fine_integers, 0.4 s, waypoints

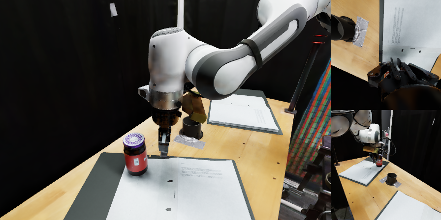R 625 345 92, 3 3 -100, -58 81 0, 21. Camera 358 661 474, 55 -67 -50, -77 -63 -1
62489,34522,9165,-9483,29537,277,2056

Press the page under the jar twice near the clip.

60326,33423,4324,-9027,29504,303,18
